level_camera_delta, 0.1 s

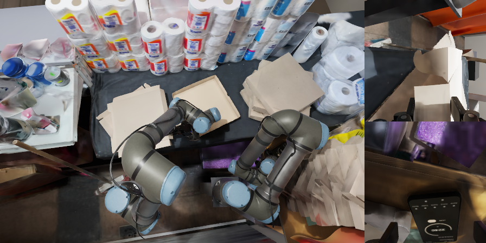R 643 1325 148, 50 83 24, -43 0 90, 88. L -51 1131 262, -80 55 -24, -54 -84 -11, 45. Camera 1205, 2 96 29, 100 -3 0

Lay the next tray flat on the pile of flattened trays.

R500500500500500500499 L504514501501500495455
